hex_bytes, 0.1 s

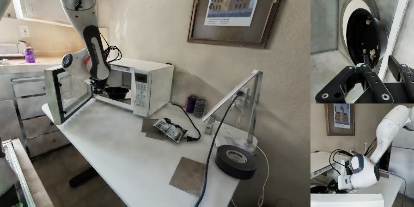R -303 305 971, 25 58 78, -16 82 -55, 39. Camera 461, 3 37 93, 100 -8 0

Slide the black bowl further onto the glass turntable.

8027FA7FA8008008008CC
